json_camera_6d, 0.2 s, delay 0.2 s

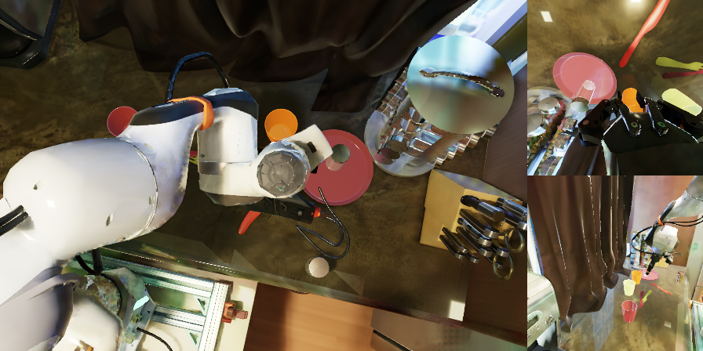R 50 -41 957, 8 -12 99, -97 -22 5, 39. Camera 1024, 0 -20 -98
{"arm": {"position": [0.050, -0.041, 0.957], "rotation": [-0.213, 0.968, 0.131, -0.974, -0.221, 0.049], "gripper": 0.039}}

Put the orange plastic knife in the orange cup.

{"arm": {"position": [0.039, 0.000, 0.952], "rotation": [-0.457, 0.879, -0.139, -0.889, -0.448, 0.089], "gripper": 0.039}}
